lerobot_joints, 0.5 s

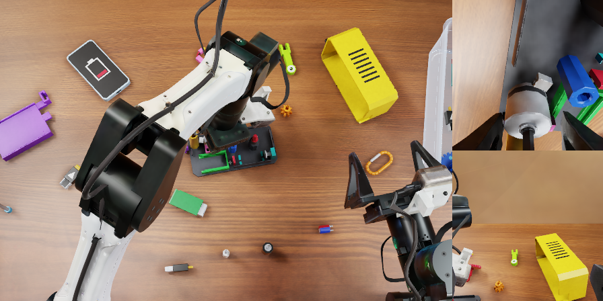R joints 2 1 0 1 -10 4, 242 -212 202, 98 20 0, 20 -98 -9, 95. L joints -36 131 102 -72 -7 31, 328 46 34, -10 21 -97, -92 -40 1, 40. Camera 19 35 906, 31 -2 -95, -1 -100 1
{"right_j1.pos": 1.9, "right_j2.pos": 1.0, "right_j3.pos": 0.4, "right_j4.pos": 1.1, "right_j5.pos": -10.1, "right_j6.pos": 4.1, "right_grip.pos": 100, "left_j1.pos": -35.9, "left_j2.pos": 130.6, "left_j3.pos": 101.6, "left_j4.pos": -72.4, "left_j5.pos": -7.0, "left_j6.pos": 30.9, "left_grip.pos": 42}

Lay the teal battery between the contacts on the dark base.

{"right_j1.pos": 1.9, "right_j2.pos": 1.0, "right_j3.pos": 0.4, "right_j4.pos": 1.1, "right_j5.pos": -10.1, "right_j6.pos": 4.1, "right_grip.pos": 100, "left_j1.pos": -36.1, "left_j2.pos": 128.6, "left_j3.pos": 106.0, "left_j4.pos": -78.0, "left_j5.pos": -7.0, "left_j6.pos": 30.5, "left_grip.pos": 42}
